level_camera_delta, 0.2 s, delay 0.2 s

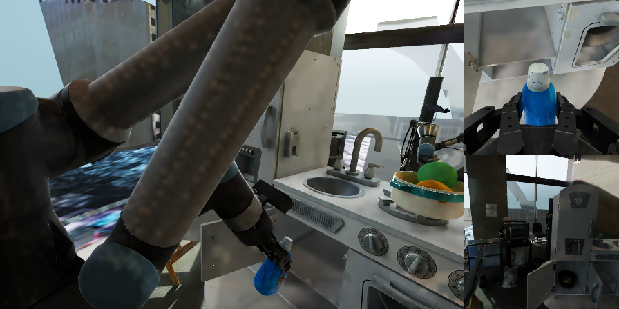R 111 335 429, 51 81 28, 47 1 -88, 38. Camera 235, 1 24 97, 100 -4 0

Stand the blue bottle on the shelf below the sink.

R541519526504497491462
